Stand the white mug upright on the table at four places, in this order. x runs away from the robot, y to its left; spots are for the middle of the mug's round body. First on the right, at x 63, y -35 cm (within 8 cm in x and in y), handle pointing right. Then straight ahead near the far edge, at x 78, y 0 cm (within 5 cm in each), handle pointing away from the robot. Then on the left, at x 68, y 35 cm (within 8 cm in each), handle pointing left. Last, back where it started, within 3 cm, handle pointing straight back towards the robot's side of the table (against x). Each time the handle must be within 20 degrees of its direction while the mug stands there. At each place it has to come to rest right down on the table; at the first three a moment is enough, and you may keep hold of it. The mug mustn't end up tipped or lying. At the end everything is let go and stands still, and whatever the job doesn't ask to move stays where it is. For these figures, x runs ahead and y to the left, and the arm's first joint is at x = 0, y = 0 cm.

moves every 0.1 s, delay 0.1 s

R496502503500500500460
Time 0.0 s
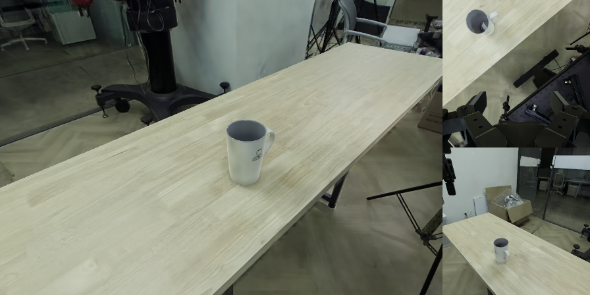C537 R553501320498600501600502506085

R493504505500500500460
R482512513500501499460
R473521520
R462535529500502498472
R453546536500503498487
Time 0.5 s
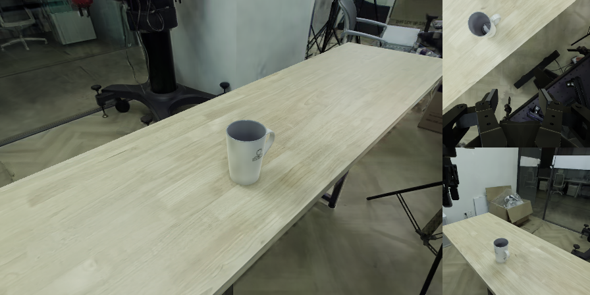C537 R549503323498600501600502506050

R447557540499503497500
R444566542499503497500
R442573543499503497500
R441578544499503497500
R441583544500503497500
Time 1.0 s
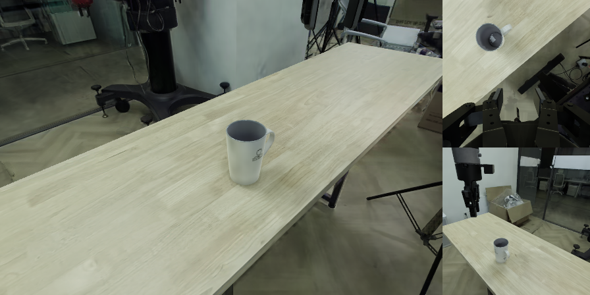C537 R534520335501600501600499503042

R441587544500503497500
R441590544500503497500
R441593543499503497500
R447587539499503497500
R453580534499503497500
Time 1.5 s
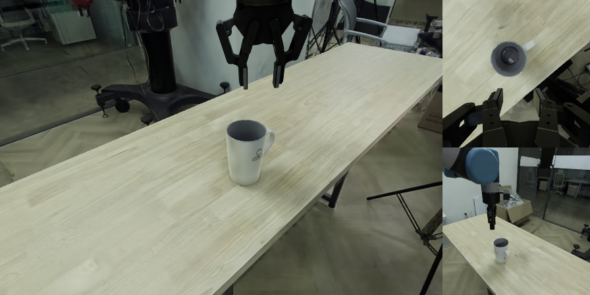C537 R516545348504600500600496499042

R464563526500502498500
R473548519
R483531512
R490519506
R495511503
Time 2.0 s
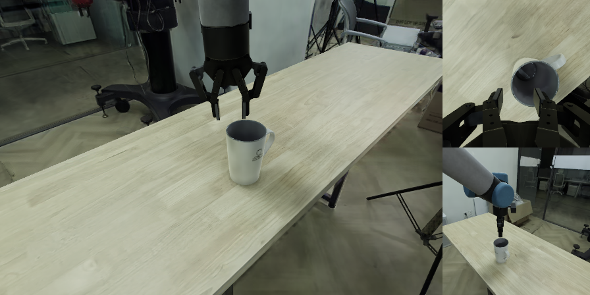C537 R505562356505600500600495497042

R498506501
R499504500
R500502499
R500502499
hold
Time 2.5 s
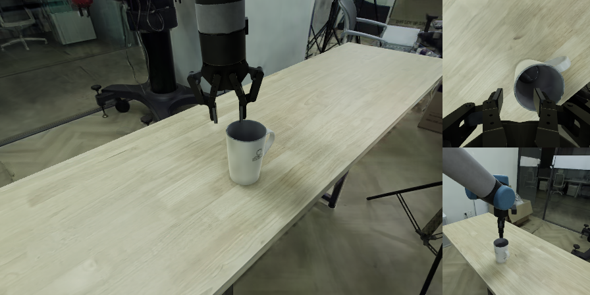C537 R504564357505600500600495497042

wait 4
R499507500
R498514500
R498525500
R498534499
R500537499
R501537499
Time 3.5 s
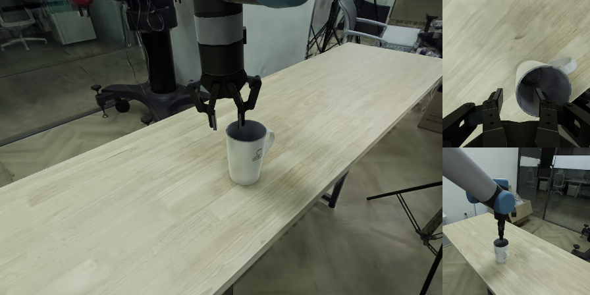C537 R504569357506600500600494497042

R501530499
R501522499
R501514499499501500460
R501507499499501500460
R501504499499501500460
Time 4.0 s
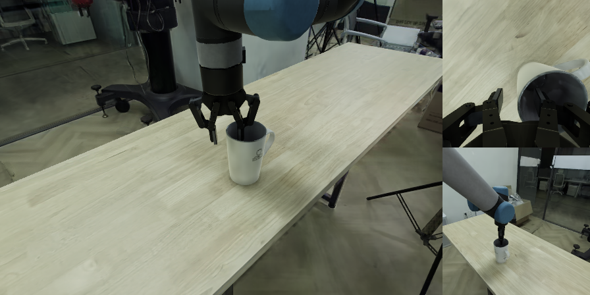C537 R504577357506600500600494497042

R501502499
R501501499500500500473
R501501500500500500488
R502494499500500500494
R502490499500500500494
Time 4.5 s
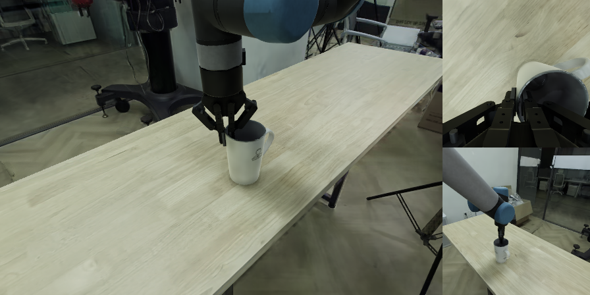C537 R504578357506600500600494497006

R502481499500500500494
R501472500
R501470501
R500470502
R500477502
